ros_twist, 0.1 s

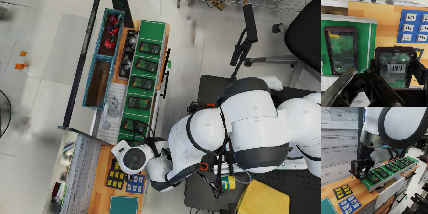R 593 202 139, 14 7 -99, -14 99 5, 59. Camera 455 201 1291, 5 -24 -97, -98 -19 0

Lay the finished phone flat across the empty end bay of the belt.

twist: {linear: {x: 0.019, y: -0.209, z: 0.001}, angular: {x: 0.04, y: -0.05, z: 0.00}}
gripper: {position: 0.019}
